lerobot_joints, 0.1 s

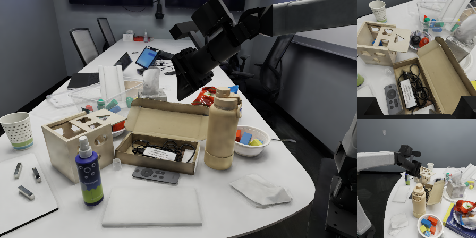R joints 12 91 80 -29 8 2, 428 67 248, 77 1 -64, 7 -100 7, 38. Camera 111 554 458, 51 -74 -44, -82 -58 3
{"j1.pos": 11.9, "j2.pos": 91.1, "j3.pos": 79.6, "j4.pos": -28.9, "j5.pos": 8.3, "j6.pos": 2.2, "grip.pos": 52}

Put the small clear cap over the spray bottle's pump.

{"j1.pos": 16.6, "j2.pos": 102.4, "j3.pos": 77.6, "j4.pos": -14.2, "j5.pos": 13.7, "j6.pos": 8.6, "grip.pos": 53}
